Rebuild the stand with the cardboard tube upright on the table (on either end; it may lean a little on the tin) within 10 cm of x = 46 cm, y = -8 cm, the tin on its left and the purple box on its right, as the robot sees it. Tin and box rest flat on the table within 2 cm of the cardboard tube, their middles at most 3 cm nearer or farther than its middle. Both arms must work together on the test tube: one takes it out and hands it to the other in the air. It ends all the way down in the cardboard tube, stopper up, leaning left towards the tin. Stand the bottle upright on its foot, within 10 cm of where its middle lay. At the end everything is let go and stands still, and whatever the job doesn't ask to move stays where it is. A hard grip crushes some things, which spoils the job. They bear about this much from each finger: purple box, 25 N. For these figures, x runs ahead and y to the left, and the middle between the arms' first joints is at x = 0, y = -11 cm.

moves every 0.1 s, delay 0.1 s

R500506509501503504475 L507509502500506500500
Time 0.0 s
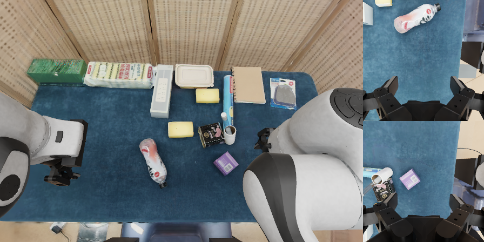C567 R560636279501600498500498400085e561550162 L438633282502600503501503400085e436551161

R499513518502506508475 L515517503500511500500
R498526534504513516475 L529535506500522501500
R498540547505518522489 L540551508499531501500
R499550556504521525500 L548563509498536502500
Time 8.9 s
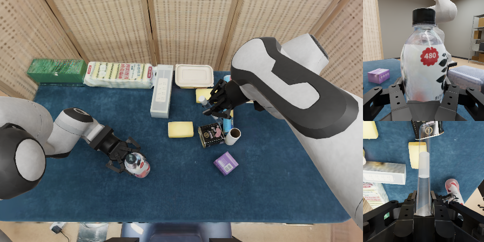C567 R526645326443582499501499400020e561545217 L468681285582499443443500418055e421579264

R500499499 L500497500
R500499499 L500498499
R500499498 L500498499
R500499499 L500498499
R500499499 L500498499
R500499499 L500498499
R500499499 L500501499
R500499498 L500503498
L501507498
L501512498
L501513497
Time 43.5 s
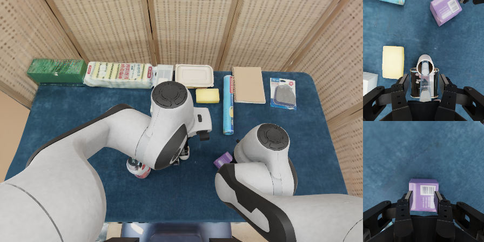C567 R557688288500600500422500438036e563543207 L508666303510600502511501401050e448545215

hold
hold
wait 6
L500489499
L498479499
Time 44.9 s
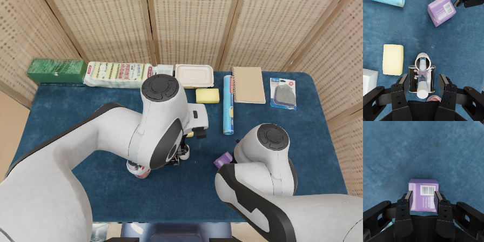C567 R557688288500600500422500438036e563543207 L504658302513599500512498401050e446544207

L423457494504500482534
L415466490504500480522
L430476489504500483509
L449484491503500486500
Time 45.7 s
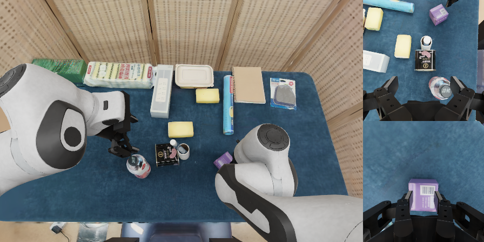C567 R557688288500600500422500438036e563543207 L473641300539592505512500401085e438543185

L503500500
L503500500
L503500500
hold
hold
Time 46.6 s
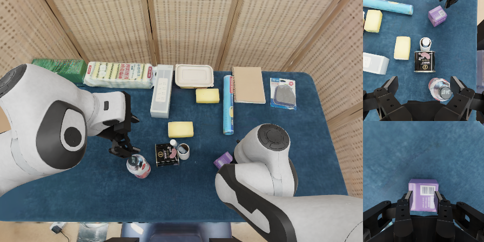C567 R557688288500600500422500438036e563543207 L473641300540591505511500401085e437543185

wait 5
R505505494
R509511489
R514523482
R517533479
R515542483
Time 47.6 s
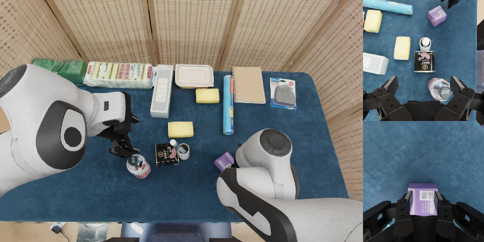C567 R559690285500600501421500439036e563543208 L474641300540591504511500401085e437543185

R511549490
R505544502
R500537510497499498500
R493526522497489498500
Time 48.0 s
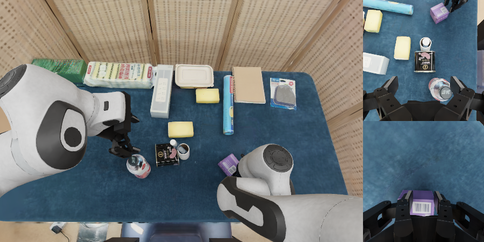C567 R561699280499600502421500439036e562544215 L474641300540591505511500401085e437543185

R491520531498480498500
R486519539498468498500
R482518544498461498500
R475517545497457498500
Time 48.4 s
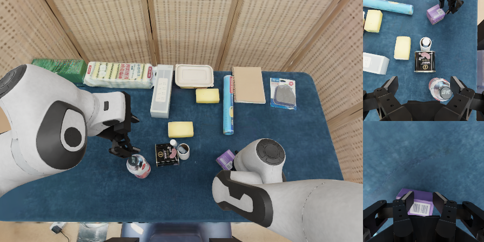C567 R558701286499600503434502425036e560546221 L473641300540591505511500401085e437543185

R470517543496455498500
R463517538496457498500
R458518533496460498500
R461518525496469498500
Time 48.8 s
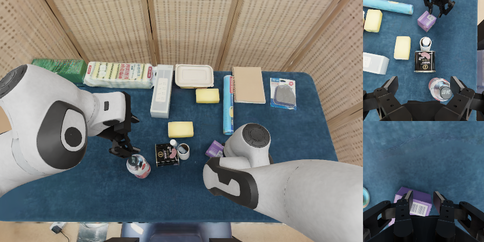C567 R550701297499600503471503404036e557548227 L473641300540591505511500401085e437543185

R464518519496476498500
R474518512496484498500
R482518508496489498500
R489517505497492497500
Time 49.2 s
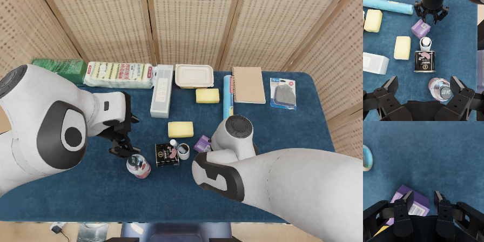C567 R540701302498600503491503400036e555550231 L473641300540591505511500401085e437543185

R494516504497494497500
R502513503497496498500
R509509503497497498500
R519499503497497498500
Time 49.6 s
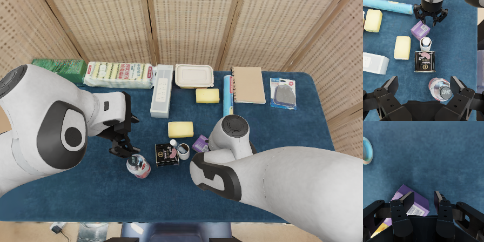C567 R539702302498600503495503400036e555550231 L473641300540591505511500401085e437543185

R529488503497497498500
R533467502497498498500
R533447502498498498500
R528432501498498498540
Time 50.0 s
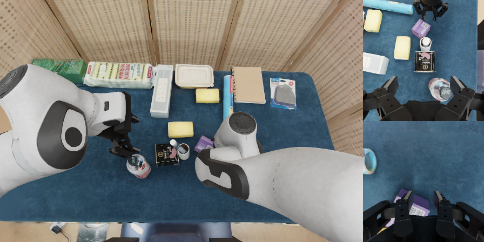C567 R545698303499600501496501400036e557549228 L474641300540591505511500401085e437543185

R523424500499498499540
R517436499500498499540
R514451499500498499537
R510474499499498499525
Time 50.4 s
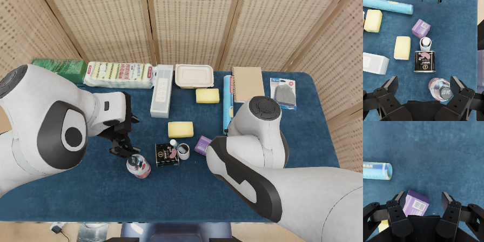C567 R551678303499600501496501400065e560544212 L474641300540591505511500401085e437543185

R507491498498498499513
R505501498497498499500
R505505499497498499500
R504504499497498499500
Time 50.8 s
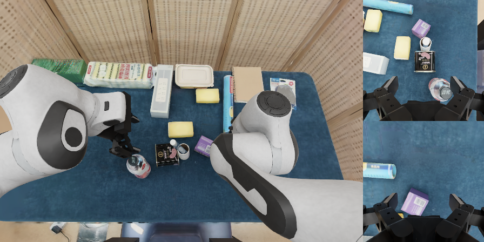C567 R552673303499600502496502400084e561543206 L474641300540591505511500401085e437543185

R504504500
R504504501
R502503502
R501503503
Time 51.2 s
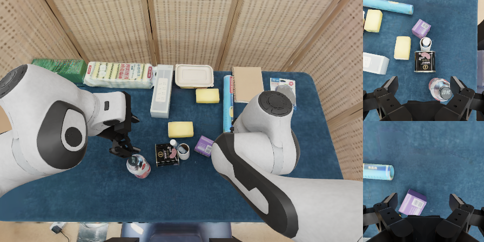C567 R553673302499600500497500400084e561543206 L474641300540591505511500401085e437543185

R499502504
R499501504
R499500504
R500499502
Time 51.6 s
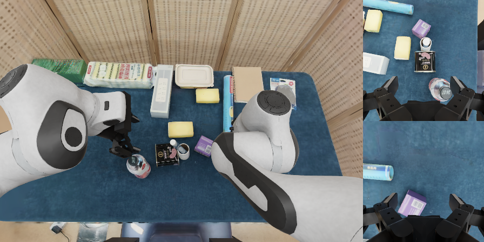C567 R553674302500600499498499400084e561543207 L474641300540591505511500401085e437543185

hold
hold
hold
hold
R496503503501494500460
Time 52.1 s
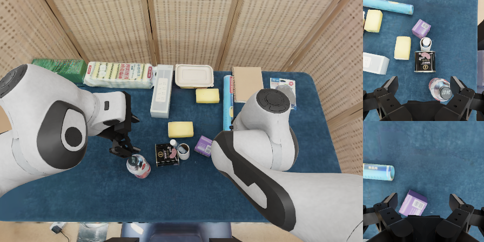C567 R553674303500600499498499400084e561543208 L474641300540591505511500401085e437543185

R493506508501487500460
R487513516501474500460
R483520525501464500466
R480526532501458500481
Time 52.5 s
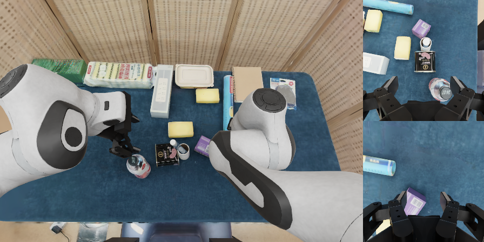C567 R551675304500600499513499401050e560543210 L474641300540591505511500401085e437543185

R479530535500455500492
R478531536500454500500
R478530536501454501500
R477528536501455501500
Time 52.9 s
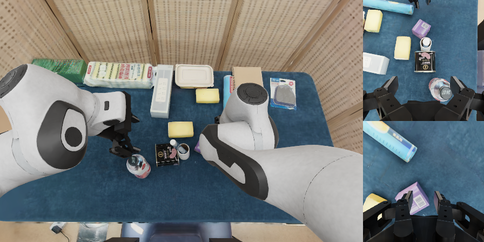C567 R546682312501600499555499416036e558546222 L474641300540591505511500401085e437543185

R477526534501456501500
R481521528501464501500
R485516523501473501500
R492509516502483501500
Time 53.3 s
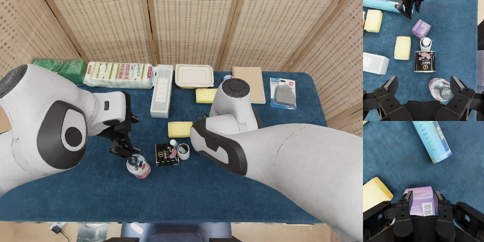C567 R540689320501600498584498445036e556551232 L474641300540591505511500401085e437543185

R496504511502491502500
R498500507502495502500
R499498505502497502500
R499498504502498502500
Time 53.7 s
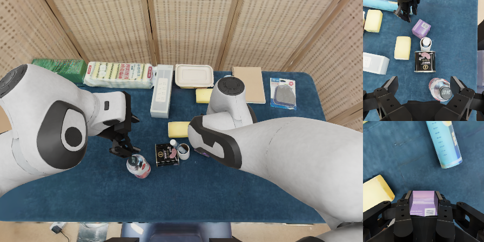C567 R539691322502600498588498453036e555553236 L474641300540591505511500401085e437543185

R498499504502498502500
R499499503
R499499502
hold
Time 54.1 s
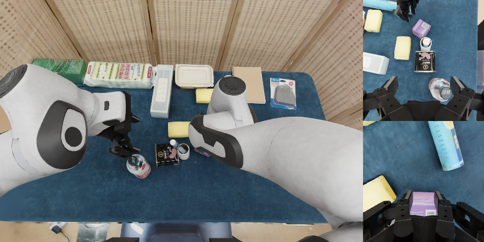C567 R539691323501600500589499455036e556553236 L474641300540591505511500401085e437543185

hold
R499500499
R499501498
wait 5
R499507499
R499513499
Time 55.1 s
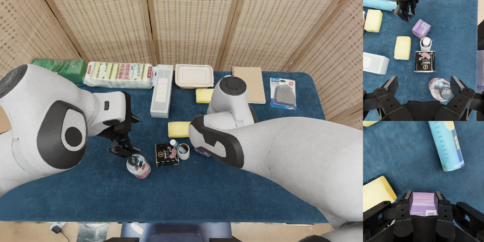C567 R539691324500600500589500455036e556553236 L474641300540591505511500401085e437543185

R499525499
R499535500
R499539499
R498538498
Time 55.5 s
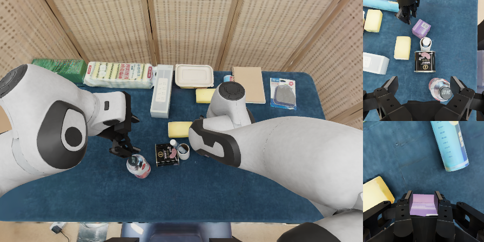C567 R538697323499600500589501455036e555555240 L474641300540591505511500401085e437543185

R497526495
R495514492
R493503489
R490497486
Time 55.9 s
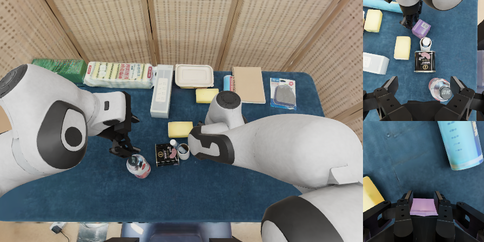C567 R538706321499600500589501455036e555559245 L474641300540591505511500401085e437543185

R489495483501499499500
R489494481
R492492483
R495491485
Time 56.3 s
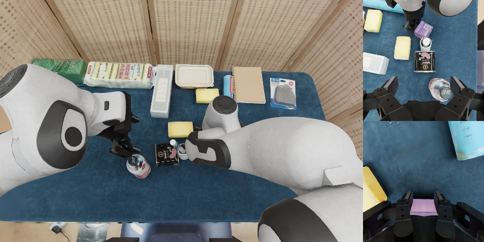C567 R535708318498600500590501457036e554559245 L474641300540591505511500401085e437543185

R497490490
R499490493
R499491495
R499491496
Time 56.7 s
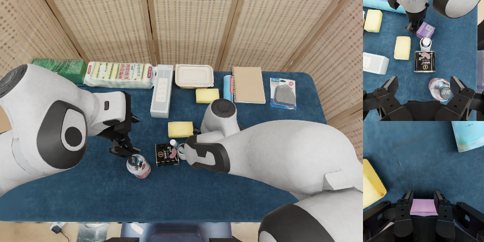C567 R534707316498600500590501457036e553558244 L474641300540591505511500401085e437543185

R502488501
R504485505
R508476513
R512468520
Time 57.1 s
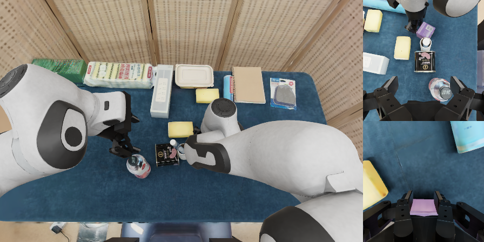C567 R534706316498600501590502457036e554557243 L474641300540591505511500401085e437543185

R516451525
R517437527
R516427525499499498540
R513423522499499499540
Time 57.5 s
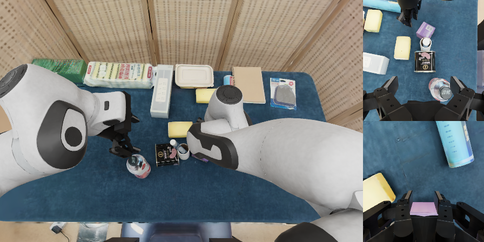C567 R537694323499600501590501456036e555554238 L474641300540591505511500401085e437543185

R509436515499499499540
R506451510498499500537
R504473504498499500525
R502488501497499501513
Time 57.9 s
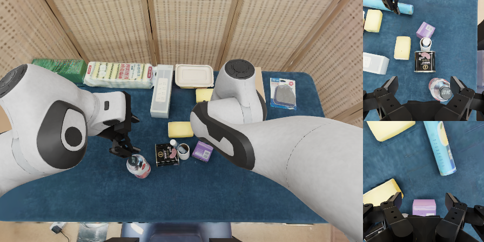C567 R540676328501600502590501456077e557549229 L474641300540591505511500401085e437543185

R502496500
R502498500
R502498501
R502498502
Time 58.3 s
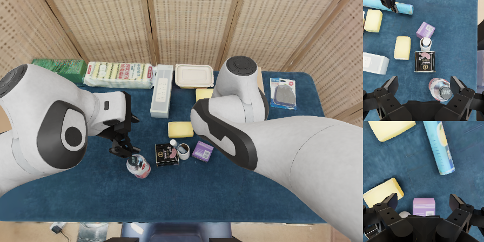C567 R540675328500600501590500456085e557549228 L474641300540591505511500401085e437543185

R501498502
R500498503
R499499503
R499501502
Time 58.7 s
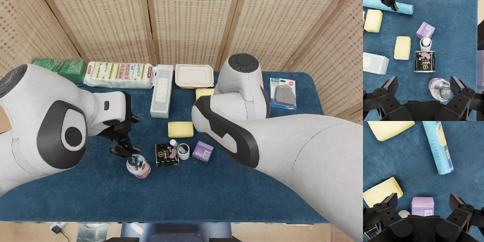C567 R540674328500600500590500456085e557549228 L474641300540591505511500401085e437543185

R499502501
R500503501
R500503500
R500502501
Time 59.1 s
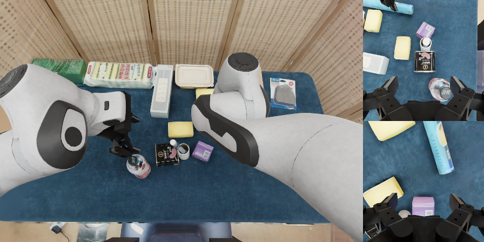C567 R540674328500600499590500457085e557549228 L474641300540591505511500401085e437543185

hold
hold
hold
hold
